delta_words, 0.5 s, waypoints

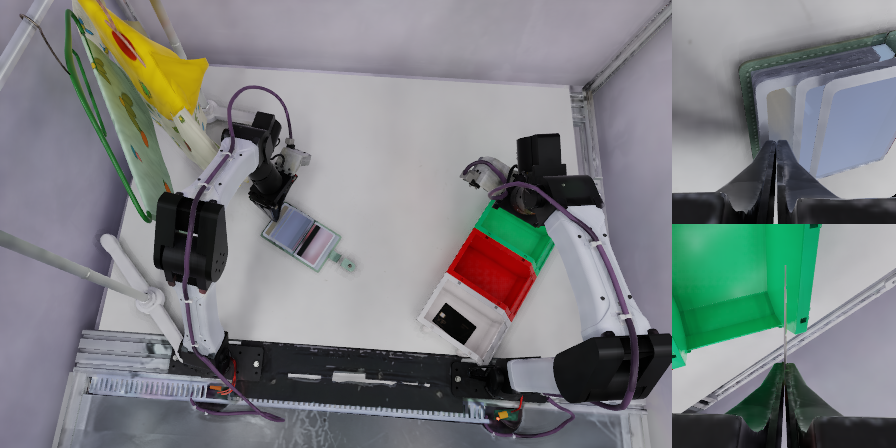R 400 808 271, 22 93 30, 50 -37 78, 1. L -140 941 302, 25 95 -18, 80 -31 -51, 0. Camera 966, 0 96 28, 100 0 0

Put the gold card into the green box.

R right 2 down 55 away 4 tipaway 0 close 1 L left 1 down 7 near 2 tipaway 0
